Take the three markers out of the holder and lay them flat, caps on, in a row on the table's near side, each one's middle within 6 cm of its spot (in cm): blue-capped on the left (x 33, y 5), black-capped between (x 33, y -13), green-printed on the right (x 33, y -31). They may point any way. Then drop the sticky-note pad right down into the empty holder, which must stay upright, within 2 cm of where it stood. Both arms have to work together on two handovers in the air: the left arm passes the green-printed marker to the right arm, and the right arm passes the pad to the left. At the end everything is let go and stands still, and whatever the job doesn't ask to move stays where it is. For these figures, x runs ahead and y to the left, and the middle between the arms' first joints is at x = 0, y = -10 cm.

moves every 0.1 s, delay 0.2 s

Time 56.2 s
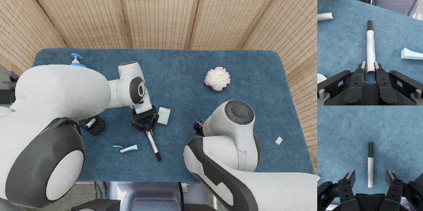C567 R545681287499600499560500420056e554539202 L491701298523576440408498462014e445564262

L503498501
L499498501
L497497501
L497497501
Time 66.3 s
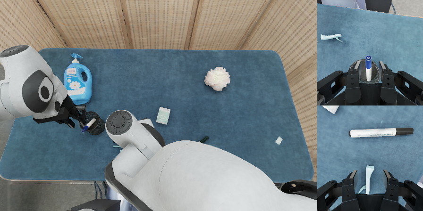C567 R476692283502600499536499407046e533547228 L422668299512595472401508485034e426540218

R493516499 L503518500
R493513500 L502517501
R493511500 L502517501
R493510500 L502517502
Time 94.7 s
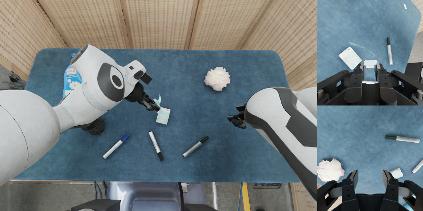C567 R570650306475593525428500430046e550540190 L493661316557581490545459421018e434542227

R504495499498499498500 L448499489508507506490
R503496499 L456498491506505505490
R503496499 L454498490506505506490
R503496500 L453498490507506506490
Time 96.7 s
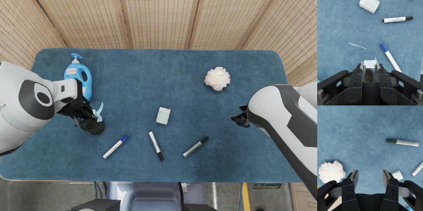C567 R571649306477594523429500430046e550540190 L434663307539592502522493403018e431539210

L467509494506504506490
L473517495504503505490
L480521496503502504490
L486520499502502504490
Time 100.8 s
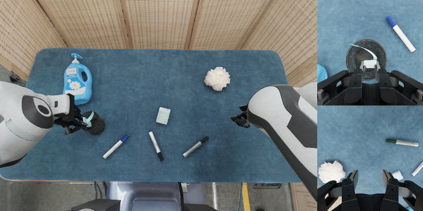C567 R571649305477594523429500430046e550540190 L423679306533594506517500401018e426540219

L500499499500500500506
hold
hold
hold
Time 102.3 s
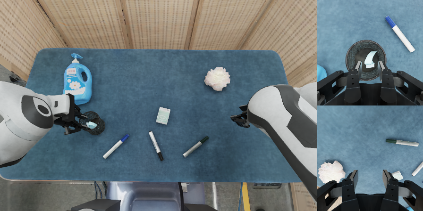C567 R571649305477594523429500430046e550540190 L423677306534594506516500401032e427540216

L496449488498499509500
L494443479497499515500
L494442471497499519500
L494449467497499520500
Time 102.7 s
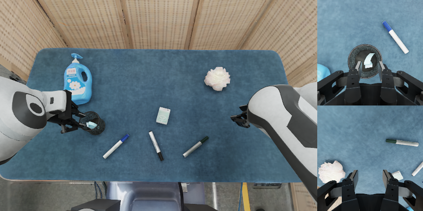C567 R571649305477594523429500430046e550540190 L424666304531595504516499401032e431540207

L494457466498498520500
L492473474499498516500
L491487483499498511500
L490497491499498508500
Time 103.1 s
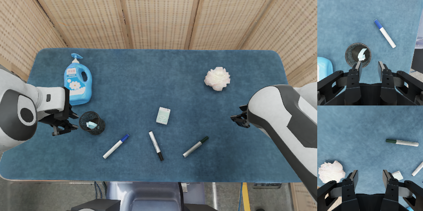C567 R571649305477594523429500430046e550540190 L425651296516599503515500401032e438541189

L489503495498498506500
L490504498498498505500
L491503499498499505500
L493502501498499504500
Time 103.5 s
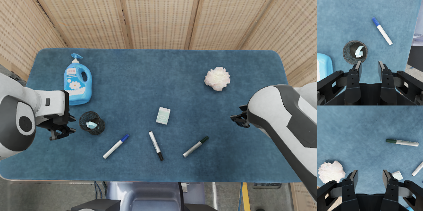C567 R571649305477594523429500430046e550540190 L424651294514599503516501401032e441543185

L496501502499499503500
L498501502
L499500503
L500500503
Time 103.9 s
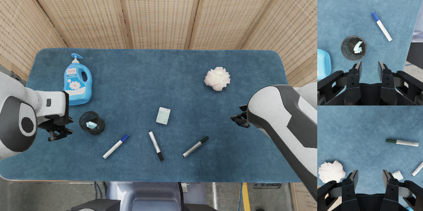C567 R571649305477594523429500430046e550540190 L422651294510599502517500401032e441543185

L500500503
L500500503
L500500503
L500500503
L500501502
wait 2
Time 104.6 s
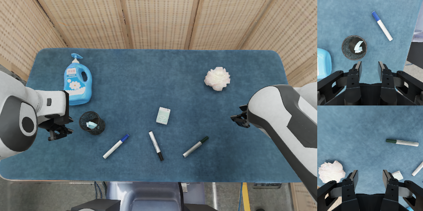C567 R571649305477594523429500430046e550540190 L422651294510600502517500401032e441543185

hold
hold
hold
hold
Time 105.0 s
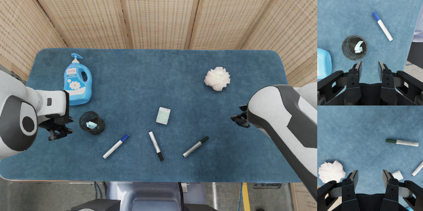C567 R571649305477594523429500430046e550540190 L422651294510599502517500401032e441542186

hold
hold
hold
hold
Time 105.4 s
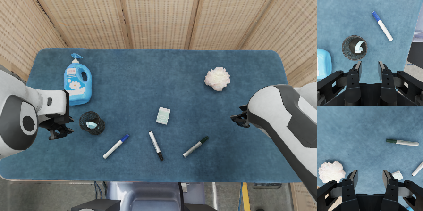C567 R571649305477594523429500430046e550540190 L422651294510599502517500401032e441542186

hold
hold
hold
hold
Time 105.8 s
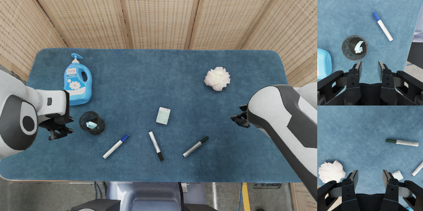C567 R571649305477594523429500430046e550540190 L422651294510599502517500401032e441542186

hold
hold
hold
hold
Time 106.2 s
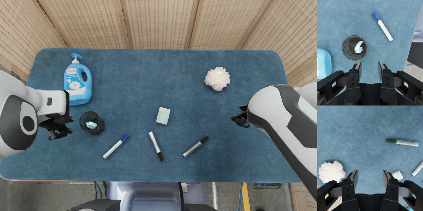C567 R571649305477594523429500430046e550540190 L422651294510599502517500401032e441542186

done
